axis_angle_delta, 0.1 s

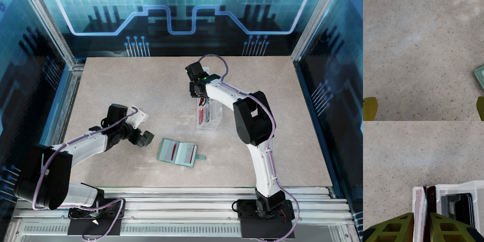R 505 -87 62, 57 -4 -82, -5 -100 2, 13. L 304 164 67, 51 -41 -76, -62 -79 1, 93. Camera -169 -12 933, 51 1 -86, 1 -100 -1

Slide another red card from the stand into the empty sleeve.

right position: 0.1 0.3 2.0; rotation: 0.93 -0.26 0.25 3.9; gripper: 1.3
left position: 0.0 0.0 0.0; rotation: -0.36 0.93 0.10 0.1; gripper: 9.3
